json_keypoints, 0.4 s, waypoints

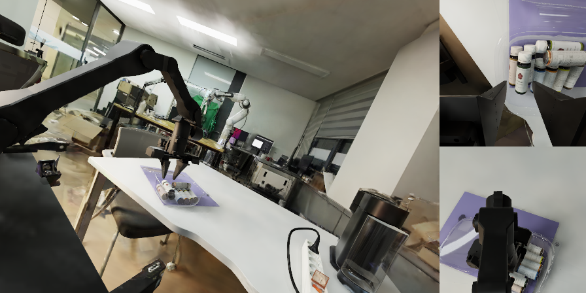R 433 39 80, 1 -14 -99, 97 -25 4, 36. Camera -10 -404 305, 83 55 -9, 54 -75 39
{"arm": {"points": [431.8, 56.3, 199.0, 405.8, 45.9, 79.1, 459.6, 32.0, 81.5]}}

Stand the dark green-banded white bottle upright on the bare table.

{"arm": {"points": [443.3, 65.0, 185.0, 414.2, 52.1, 65.9, 468.3, 37.0, 67.6]}}
